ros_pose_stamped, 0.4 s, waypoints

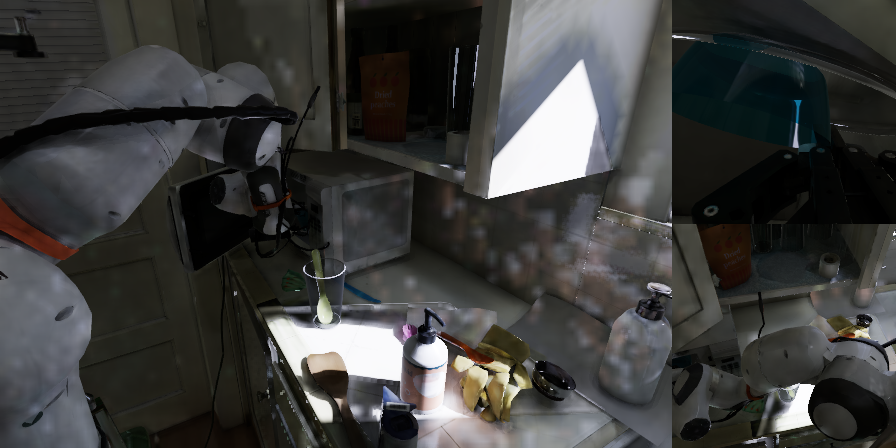R 728 467 106, 87 19 -45, -33 91 -26, 5. Camera 38 -394 511, 65 66 -38, 71 -71 -3
pose: {position: {x: 0.7285, y: 0.4671, z: 0.1057}, orientation: {x: -0.216, y: 0.825, z: -0.024, w: 0.522}}
gripper: {position: 0.0052}

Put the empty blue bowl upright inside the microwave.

pose: {position: {x: 0.7303, y: 0.4714, z: 0.0952}, orientation: {x: -0.226, y: 0.825, z: -0.016, w: 0.518}}
gripper: {position: 0.0371}
